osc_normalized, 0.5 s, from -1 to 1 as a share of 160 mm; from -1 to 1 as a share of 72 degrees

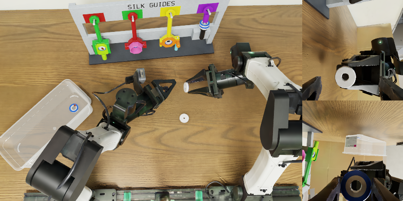R 351 -102 124, -4 90 -43, -100 -7 -6, 33. L 344 -28 148, 57 -80 -20, 0 -25 97, 57. Camera 43 39 904, 32 -1 -95, -2 -100 0

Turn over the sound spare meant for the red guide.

[-0.042, -0.233, -0.146, -0.351, -0.390, 0.301, 1.00, -0.002, -0.001, -0.003, 0.001, -0.002, 0.000, -0.22]
